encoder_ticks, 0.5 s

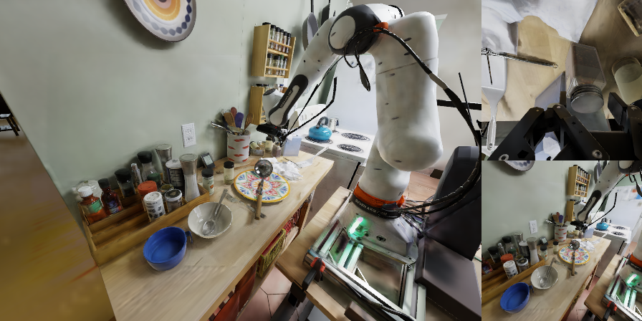R joints 13 19 -30 -124 -28 145 97, 545 -230 102, 0 -45 -89, 100 -1 0, 56. Camera 7 633 457, 63 -63 -45, -69 -73 5
2200,2261,1704,633,1726,3700,3155,56

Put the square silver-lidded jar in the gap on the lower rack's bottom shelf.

2200,2261,1702,633,1727,3700,3154,11
